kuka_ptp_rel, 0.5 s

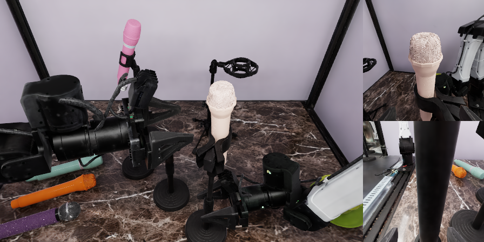R joints 50 93 20 58 -49 -11, 143 -64 124, -10 98 -16, 99 10 -1, 55. L joints -69 72 62 7 3 7, 151 -9 374, 31 -95 -6, -95 -30 -10, 69. Camera -171 -21 648, 77 2 -64, 2 -100 -1

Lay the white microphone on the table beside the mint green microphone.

R: GRIP(55.9)
L: PTP_REL {A1 -0.41, A2 8.79, A3 6.23, A4 3.44, A5 -0.39, A6 -0.14}
L: GRIP(69.9)
